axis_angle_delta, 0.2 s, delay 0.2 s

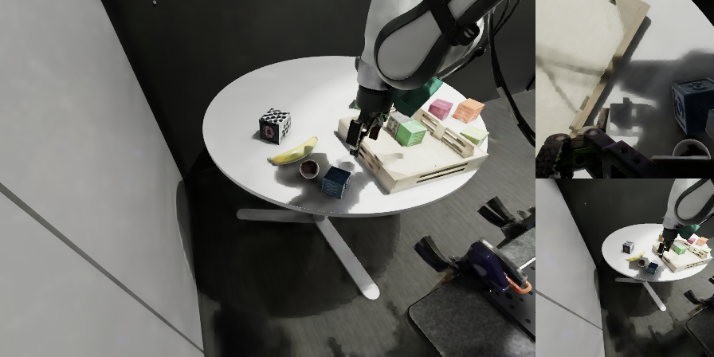R 512 123 111, -3 1 -100, -34 94 2, 85. Camera 146 532 534, 65 -26 -71, -43 -90 -7

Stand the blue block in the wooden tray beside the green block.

position: -0.7 7.4 -1.2; rotation: -0.07 -0.15 0.99 10.1; gripper: 8.6
